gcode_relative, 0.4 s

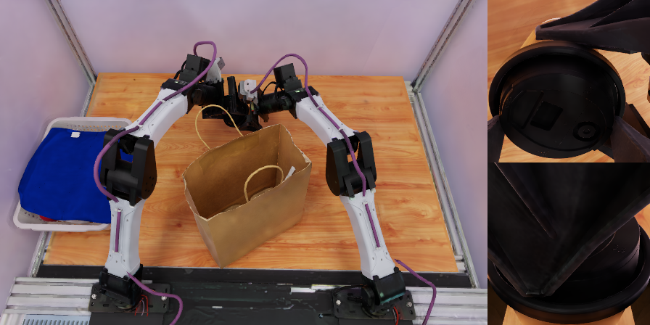R 526 40 91, 6 91 -41, 97 5 26, 80. L 513 67 122, 48 -54 -69, -20 -83 51, 71. Camera -162 11 959, 51 2 -86, 2 -100 0

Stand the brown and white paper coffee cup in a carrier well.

T1 G91 G1 X-0.8 Y0.9 Z0.4 A-0.1 B0.1 C0.0 S78.2
T2 G91 G1 X-4.8 Y7.9 Z12.3 A0.1 B0.1 C0.0 S60.1
